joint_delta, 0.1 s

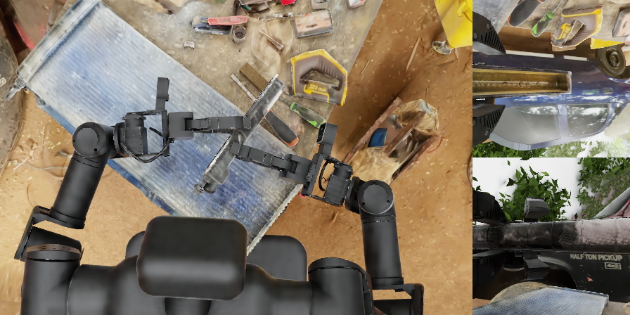R joints 13 -27 -3 -103 -102 67 29, 313 -49 193, 22 96 19, 11 17 -98, 38. L joints -10 21 -15 -100 115 64 17, 371 -73 193, 11 -98 -17, -10 -18 98, 71. Camera 79 -70 1429, 17 1 -98, 5 -100 0

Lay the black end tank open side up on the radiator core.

R500498502500499498501462 L498499500499500497500499
